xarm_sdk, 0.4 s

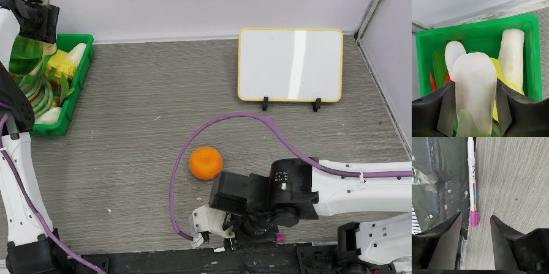R 54 -105 75, 0 23 -97, 99 10 2, 39. L 628 427 146, 75 4 -66, -17 -95 -25, 44. Camera -120 -3 723, 54 -2 -84, -5 -100 -1
right.set_servo_cartesian([54.1, -105.0, 75.0, 178.7, -13.0, 96.1])
right.set_gripper_position(368)
left.set_servo_cartesian([627.9, 427.5, 145.9, -158.8, -45.2, -25.3])
left.set_gripper_position(417)

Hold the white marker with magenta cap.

right.set_servo_cartesian([48.2, -100.5, 78.3, 180.2, -14.8, 97.5])
right.set_gripper_position(334)
left.set_servo_cartesian([598.2, 424.1, 203.9, -156.1, -46.9, -26.7])
left.set_gripper_position(0)
